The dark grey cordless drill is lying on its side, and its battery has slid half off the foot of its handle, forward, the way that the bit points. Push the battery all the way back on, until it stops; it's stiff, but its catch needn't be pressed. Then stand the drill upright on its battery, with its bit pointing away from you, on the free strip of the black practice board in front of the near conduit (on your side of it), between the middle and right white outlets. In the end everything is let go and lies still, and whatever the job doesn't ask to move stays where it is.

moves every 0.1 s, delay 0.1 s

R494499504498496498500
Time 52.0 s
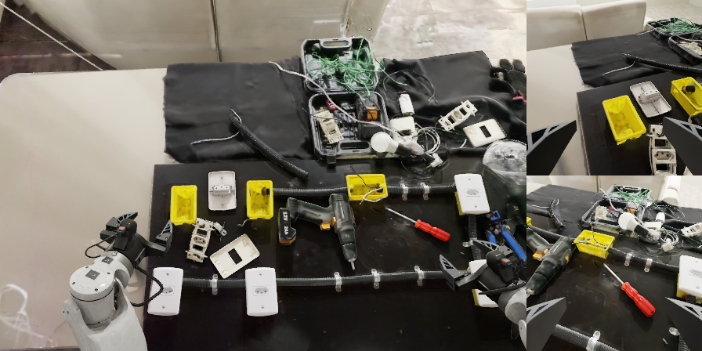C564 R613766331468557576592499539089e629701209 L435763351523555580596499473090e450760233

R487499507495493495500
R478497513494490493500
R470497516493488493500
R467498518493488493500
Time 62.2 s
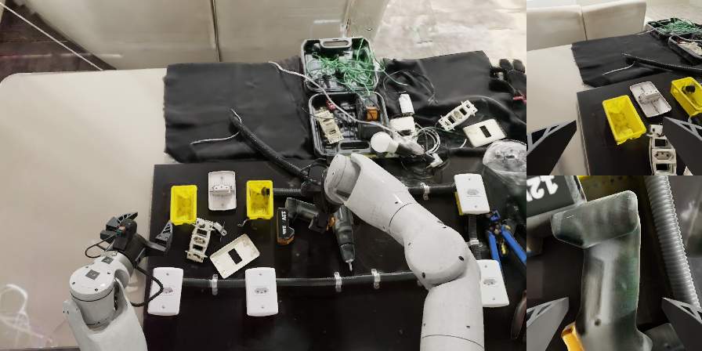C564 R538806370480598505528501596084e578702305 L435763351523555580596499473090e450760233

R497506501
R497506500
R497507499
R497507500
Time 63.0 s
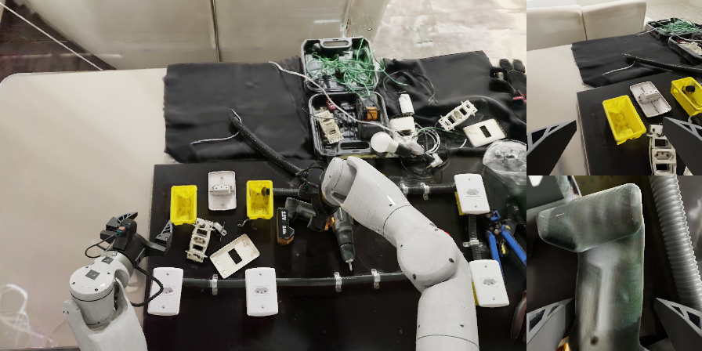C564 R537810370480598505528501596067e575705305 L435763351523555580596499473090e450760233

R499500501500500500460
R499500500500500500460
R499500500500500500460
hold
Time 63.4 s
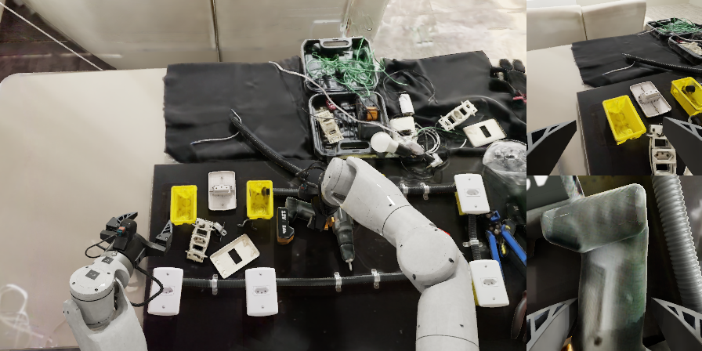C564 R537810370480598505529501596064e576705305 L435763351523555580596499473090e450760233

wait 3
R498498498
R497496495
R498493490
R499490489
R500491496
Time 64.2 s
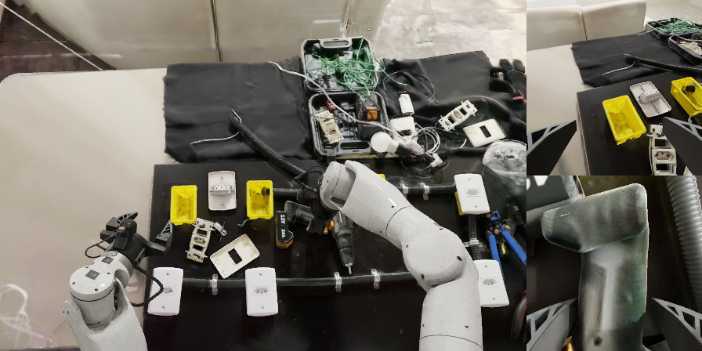C564 R537809366481598504528501596064e578703305 L435763351523555580596499473090e450760233

R499492503
R499494504
R499494504
R500496503
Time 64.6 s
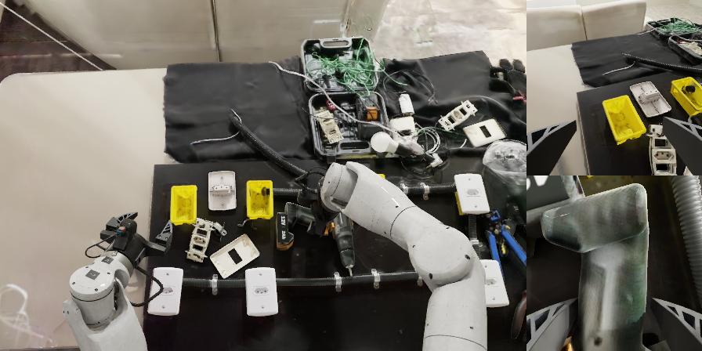C564 R536808366480598505528501596064e580702305 L435763351523555580596499473090e450760233

hold
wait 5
R500487497
R500475494
R499463495505496502490
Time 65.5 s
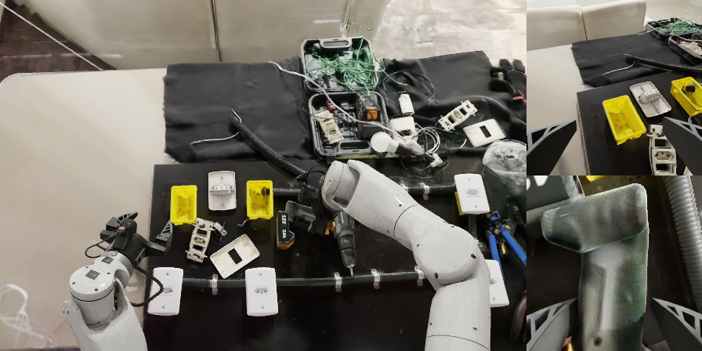C564 R537804365480598505529501596064e583699304 L435763351523555580596499473090e450760233

R499457494509492503490
R500457493511489503490
R498458494513487504490
R498462493514487504490
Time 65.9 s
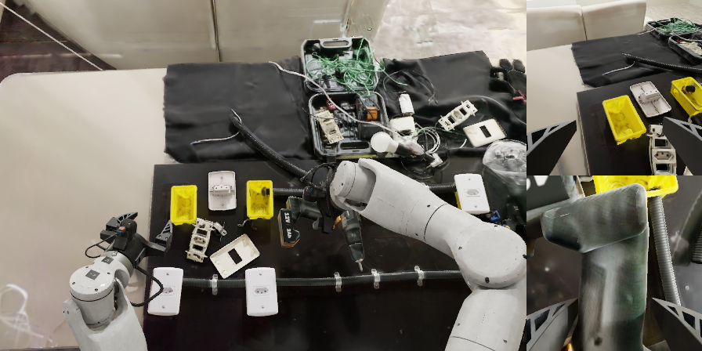C564 R537787363475596515517489598064e595688300 L435763351523555580596499473090e450760233

R501466492514487504490
R501471490513487504490
R501474489514487504490
R500480487514487504490
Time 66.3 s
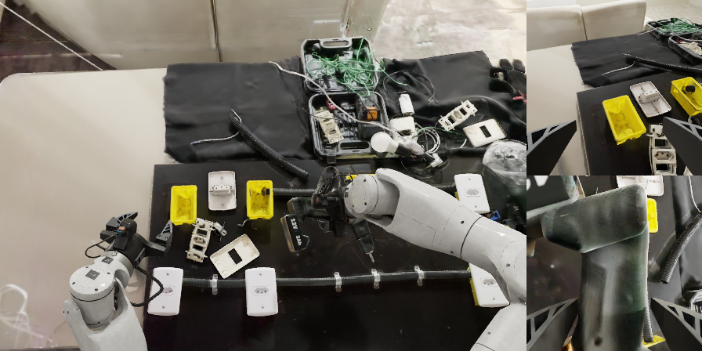C564 R537771360463588530497467594064e609681290 L435763351523555580596499473090e450760233

R500484485513488504490
R500490483513488504490
R500493481514487504490
R500498479514487504490
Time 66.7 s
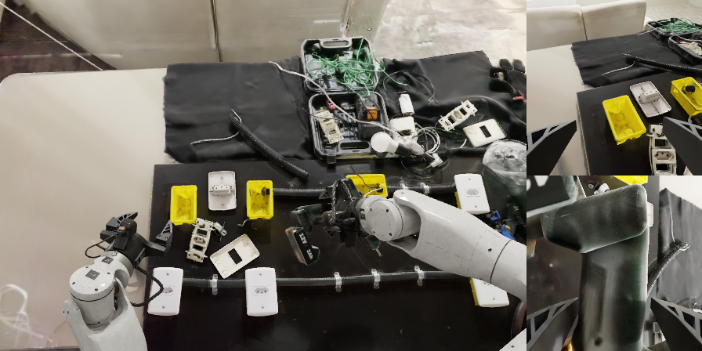C564 R537766355453580537484451586064e618680281 L435763351523555580596499473090e450760233

R499499478514487504490
R500500477513488505490
R499500477513488505490
R500500476514488505490
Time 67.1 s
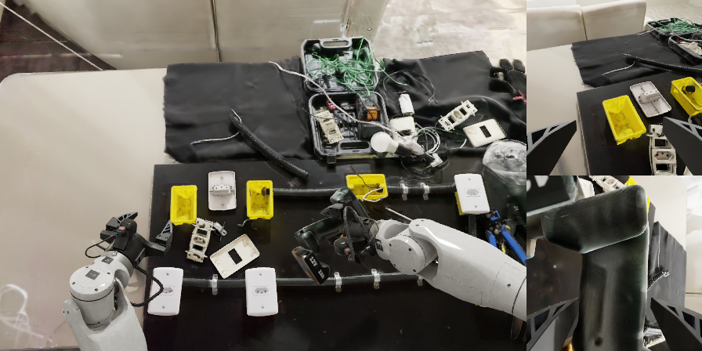C564 R538765346440567543472432567064e627685269 L435763351523555580596499473090e450760233

R499501474513487505490
R499501474512488505490
R499500475513488505490
R498500474513487505490
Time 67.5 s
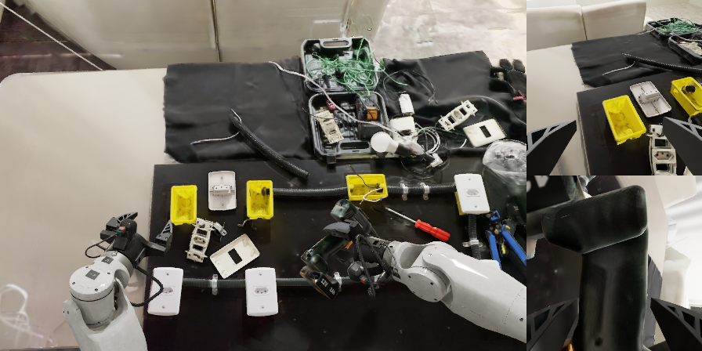C564 R539765336428554543465418545064e631689258 L435763351523555580596499473090e450760233

R498501474512488505490
R499500475513488505490
R500500475513488505490
R500500476512488505490
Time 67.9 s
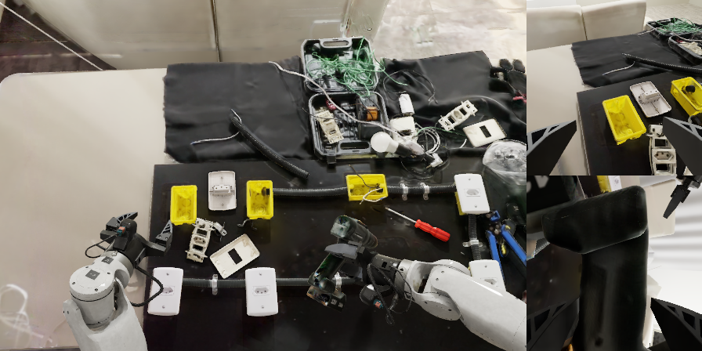C564 R539765328418543538463410523064e633692252 L435763351523555580596499473090e450760233

R499500476512487505490
R499502477512487505490
R499503478512488505490
R498506479512488505490
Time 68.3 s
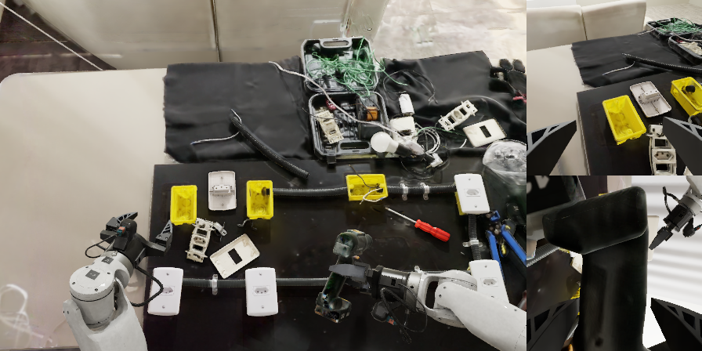C564 R540765319410531529467406498064e633693251 L435763351523555580596499473090e450760233

R498508479512487505490
R498511480512486505490
R498511482512487505490
R497507487507492503490
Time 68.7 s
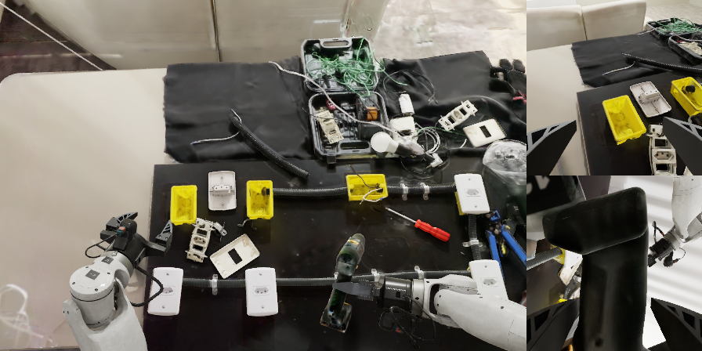C564 R540769313404521518475407474064e631694259 L435763351523555580596499473090e450760233

R497506488505492503490
R497504488508490504490
R497506489508491503490
R497502492504495503490
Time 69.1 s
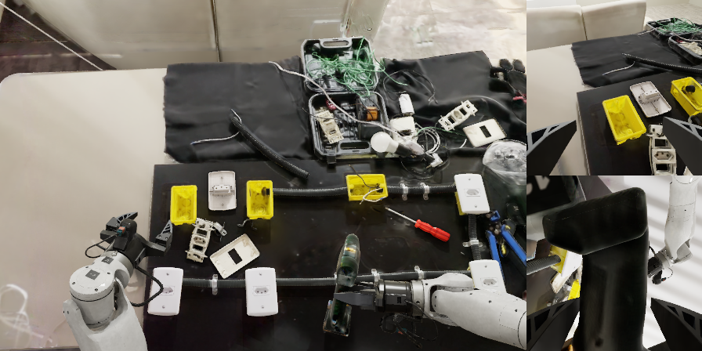C564 R541772309402516509481410461064e628696266 L435763351523555580596499473090e450760233

R497501492504494503490
R497501492506492504490
R497502492506492503490
R497503492506493503490
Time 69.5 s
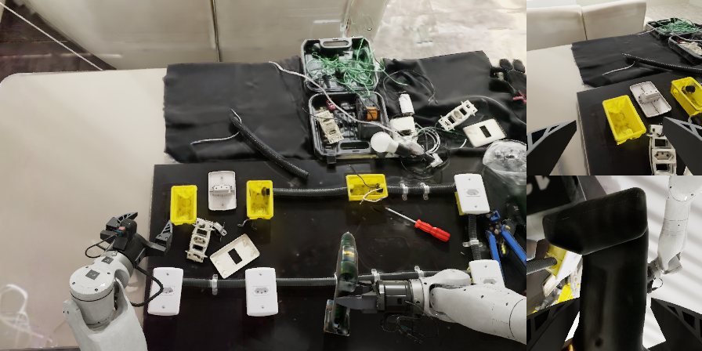C564 R541774308401514502487413452064e626698271 L435763351523555580596499473090e450760233

R497502492507492504490
R497502492508490504490
R497500494505493503490
R497499495501497502490
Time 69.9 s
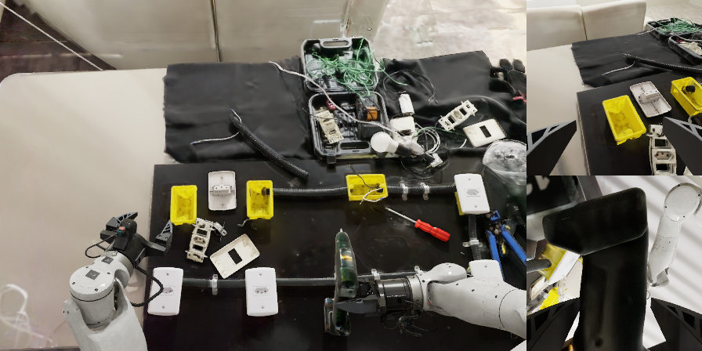C564 R541775307401511493495418443064e623700275 L435763351523555580596499473090e450760233

R498498494
R498497494
R498497495
R498497495
R498499496
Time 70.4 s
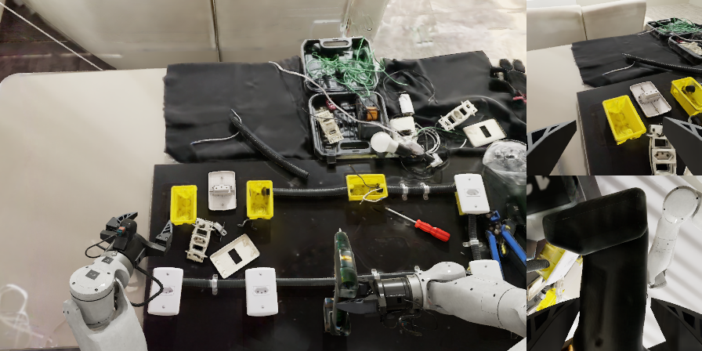C564 R541775306401510492496419442064e622700276 L435763351523555580596499473090e450760233

R498499497
R499499498
hold
hold
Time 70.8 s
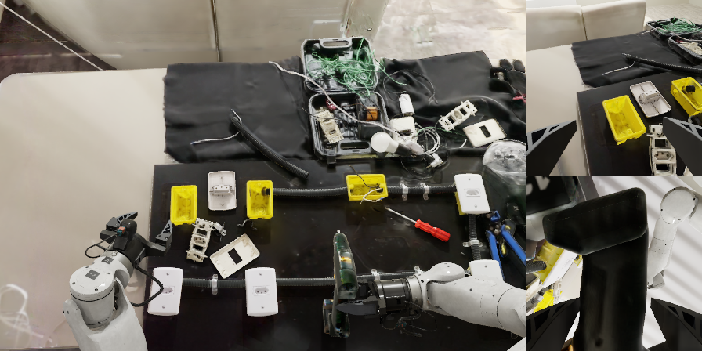C564 R540775306401509491498418442064e622701276 L435763351523555580596499473090e450760233

hold
R501506499499499500490
R502512498498499501490
R502514505
R501514511
R501514514
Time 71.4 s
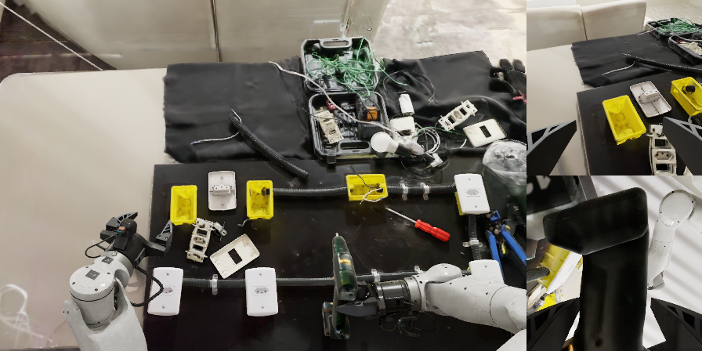C564 R540778306401507490500417444064e619704279 L435763351523555580596499473090e450760233

R503518514
R504519513500501497490
R503519513500501497490
R503517513500501497490
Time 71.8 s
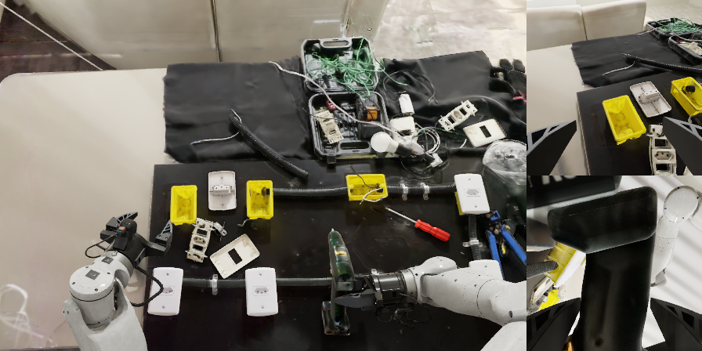C564 R540781311401505489502418443063e615709282 L435763351523555580596499473090e450760233

R504516511500501497490
R504514509499501497490e497510499
R503511506499501496490e500507496
R504511505500501497490
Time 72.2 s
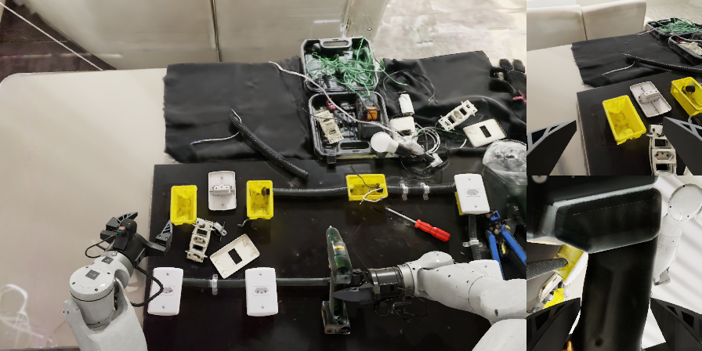C564 R540784314401505489502417444063e612712284 L435763351523555580596499473090e450760233

R505512506500501497490
R504513507500501496490
R504514507500502496490
R504514507500502496490
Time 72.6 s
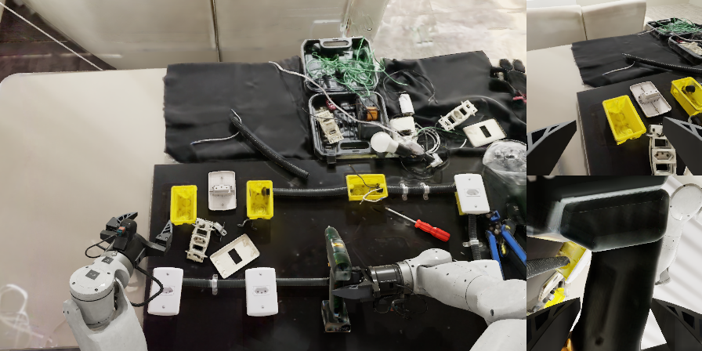C564 R540784316401504488503418443064e611714284 L435763351523555580596499473090e450760233

R504514505500501496490
R505513503500501496490
R505513501499502496490e503504495
R505512500499502496490e503503495
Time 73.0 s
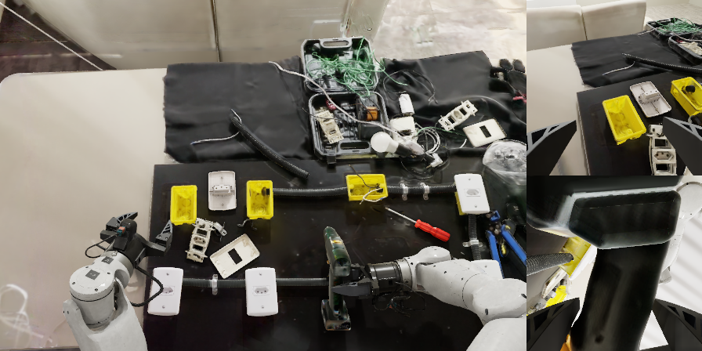C564 R540785318401504489503418443065e610715284 L435763351523555580596499473090e450760233

R504512500499501496490
R504512499500501495490
R505512499500501495490
R505512499500501496490
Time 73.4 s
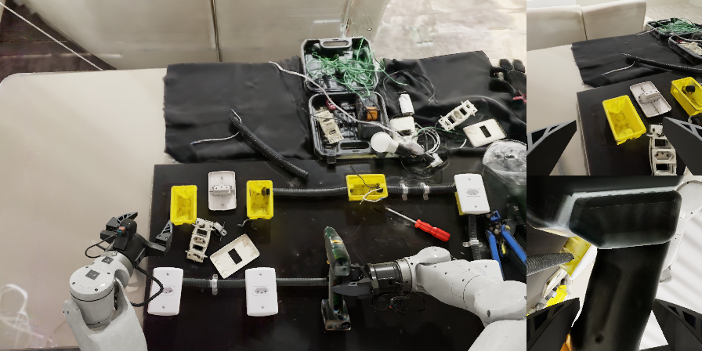C564 R540785318401504489503418443065e611716284 L435763351523555580596499473090e450760233

R505512500499501496490
R505512500499501496490
R505512499499501496490
R504512499499501496490
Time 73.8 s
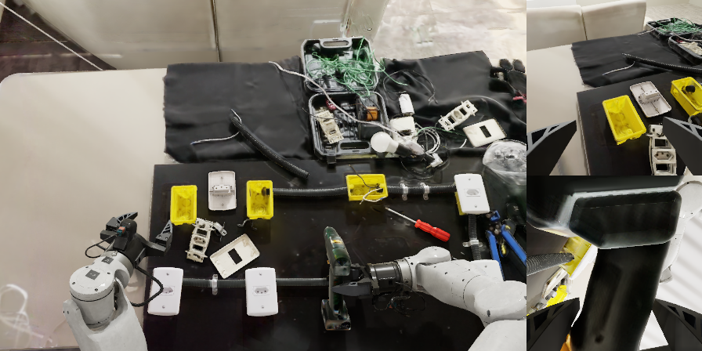C564 R540785318401504489503418443065e611716284 L435763351523555580596499473090e450760233

R504512499499501496490
R505512499499501496490
R505514499499501496490
R504516498500501496490
R504515498500501495490
R505515498499501495490
R505515498499501495490
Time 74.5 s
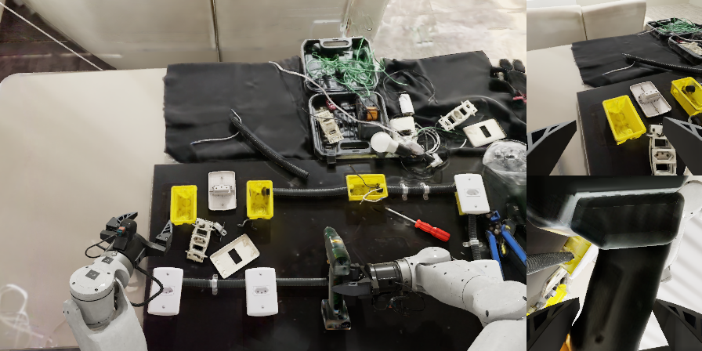C564 R540785318401504489503418443065e611716283 L435763351523555580596499473090e450760233

R505515498499501495490
R505515498499501495490
R505515497499501495490
R505515497499501495490
R505515498499501495490
R504515498499501495490
R505515497499501495490
R505515497499501495490
R504515498499501495490
R504515498499501495490
R504505492506501495490
R503495486513502495490
R503492484515502497490
R503490485515501499490
R501491486516501500490
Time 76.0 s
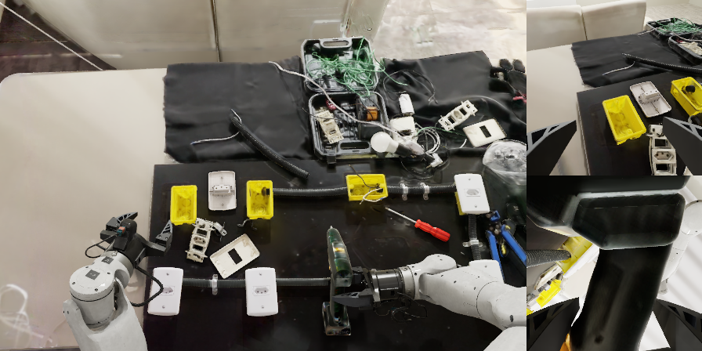C564 R540783312401509492500431428066e617710280 L435763351523555580596499473090e450760233

R500492488517502500490
R500497487516502499490
R500498487516502500490
R500501486516502500490
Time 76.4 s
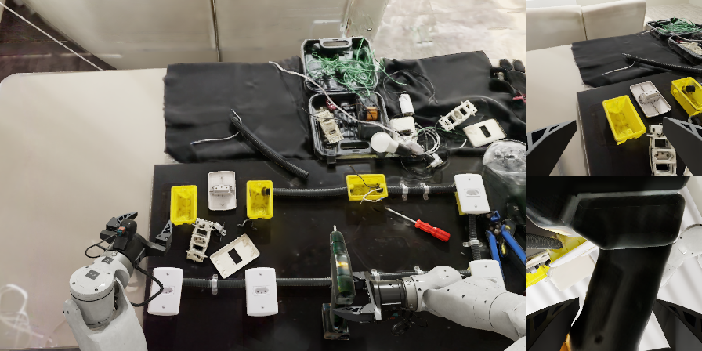C564 R540781306401510495500451413065e621707275 L435763351523555580596499473090e450760233

R500503485515502499490
R500504484515502499490
R500504486513501500490
R500504491508501500490
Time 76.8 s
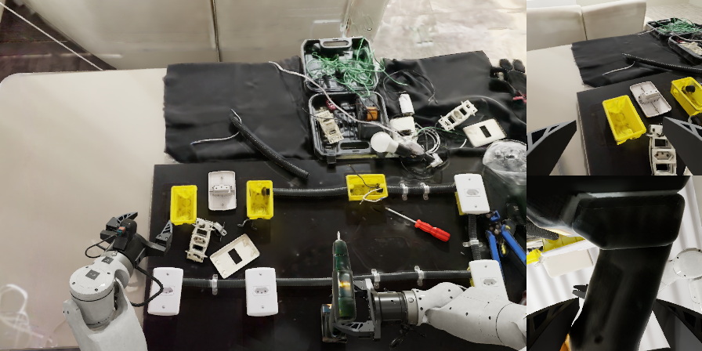C564 R539782299401510498500476403065e624706270 L435763351523555580596499473090e450760233

R501504493507502499490e505504487
R501503494508502499490e506505485
R501501496507502500490
R500501498506502500490
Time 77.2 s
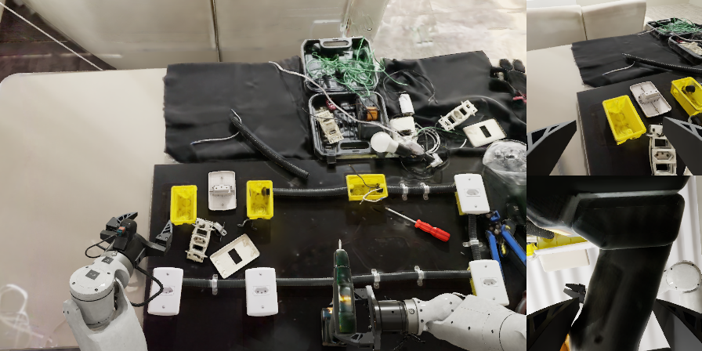C564 R539783296401511499499486401065e626707267 L435763351523555580596499473090e450760233

R500502497505501500490
R500501499503501500490
R501502501e502506492
R501504502e501508492
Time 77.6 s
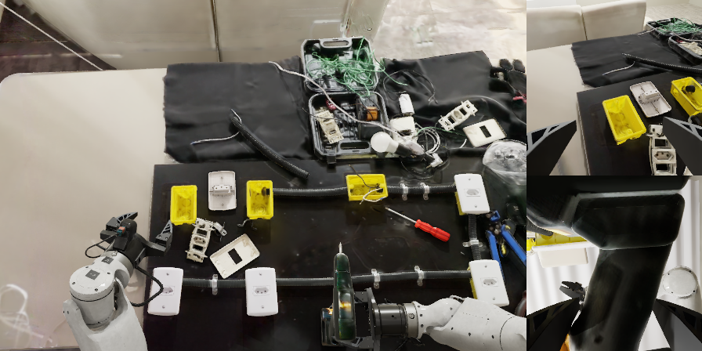C564 R539784294401511499500491400066e626708266 L435763351523555580596499473090e450760233

R502504503
R502504503
R502504503
R503504503
